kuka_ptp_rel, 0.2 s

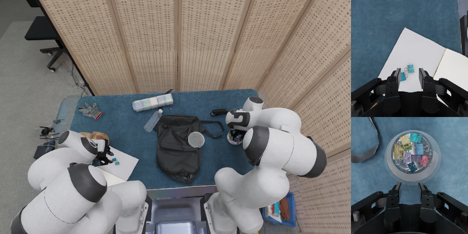R joints -67 6 47 -146 -10 137 -49, 375 -392 94, -21 3 -98, -15 -99 0, 31. L joints 14 -20 27 -169 -11 138 90, 248 382 115, 2 -34 -94, -100 -5 0, 34. Camera -96 2 1160, 51 0 -86, 0 -100 0

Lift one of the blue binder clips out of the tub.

R: PTP_REL {A1 0.70, A2 2.11, A3 -0.55, A4 2.22, A5 -2.25, A6 -2.32, A7 1.31}
R: GRIP(31.3)
